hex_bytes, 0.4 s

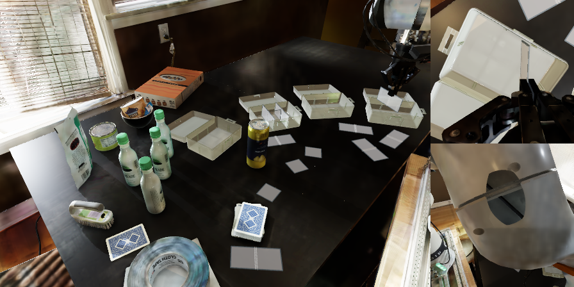R 602 439 853, 0 100 -4, -98 -1 -19, 5. Camera 546, -2 60 80, 100 3 0

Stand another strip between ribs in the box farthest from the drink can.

807802802800800800FFF
